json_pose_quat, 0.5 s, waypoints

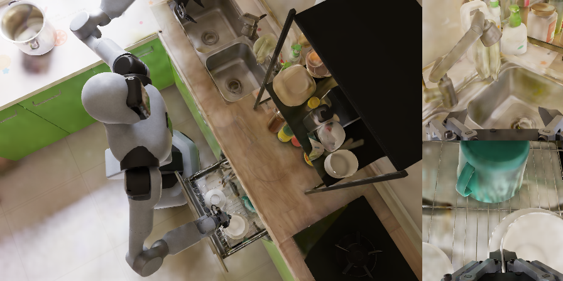R 329 -387 140, 50 6 -86, 34 -93 13, 4. L 300 561 643, 71 -42 -56, -51 -86 -1, 90. Camera 222 -351 1873, 3 23 -97, 99 -14 0
{"right": {"position": [0.329, -0.387, 0.140], "rotation": [0.017, 0.948, 0.183, 0.259], "gripper": 0.004}, "left": {"position": [0.300, 0.561, 0.643], "rotation": [0.120, 0.852, -0.234, 0.452], "gripper": 0.090}}

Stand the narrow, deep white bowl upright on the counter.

{"right": {"position": [0.340, -0.424, 0.336], "rotation": [-0.006, 0.925, 0.271, 0.267], "gripper": 0.000}}
